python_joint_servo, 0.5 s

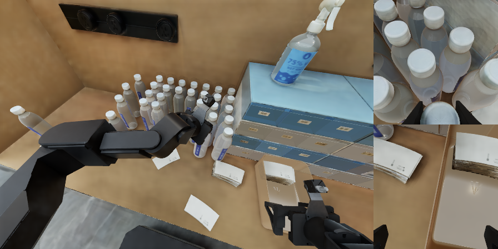R joints -27 61 13 -129 -62 -28 88, 489 -314 146, 56 14 -82, 25 -97 0, 94. L joints 80 -16 -75 98 69 45 -55, 662 -51 204, 67 -44 -60, -54 -84 1, 31. Torso joints 120. Base. Camera 363 -51 571, 61 15 -78, 27 -96 3
right.servo_j([-0.472, 1.061, 0.225, -2.260, -1.083, -0.485, 1.540])
right.gripper.move(0.094)
left.servo_j([1.405, -0.285, -1.308, 1.708, 1.207, 0.790, -0.968])
left.gripper.move(0.031)
torso.move(0.120)
base.move(0.000, 0.000, 0.000)

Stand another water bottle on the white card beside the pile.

right.gripper.move(0.095)
left.servo_j([1.426, -0.279, -1.299, 1.708, 1.197, 0.787, -0.966])
left.gripper.move(0.012)
